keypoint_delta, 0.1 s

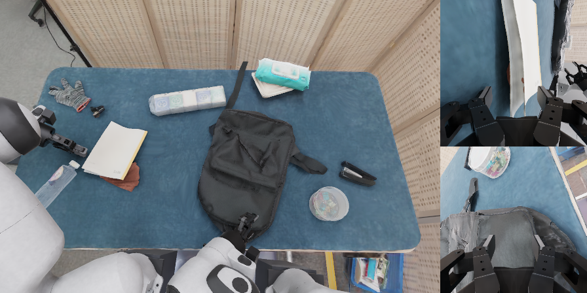R 100 752 39, 55 70 47, -19 65 -74, 50. L -483 798 290, 83 49 -28, 48 -87 -13, 60. Camera 841, 1 93 36, 100 -1 0

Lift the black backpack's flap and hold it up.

R494517499500506497492508489 L526496487501503499494509506
